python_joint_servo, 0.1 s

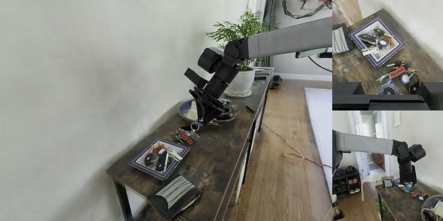R joints -10 122 110 -54 -26 -56, 491 -45 108, 45 37 -81, 76 -64 13, 33. Camera 299 437 393, 53 -73 -43, -83 -56 -7
arm.servo_j([-0.178, 2.122, 1.928, -0.936, -0.462, -0.986])
arm.gripper.move(0.033)

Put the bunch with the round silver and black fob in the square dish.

arm.servo_j([-0.088, 2.165, 2.001, -0.891, -0.422, -0.751])
arm.gripper.move(0.000)
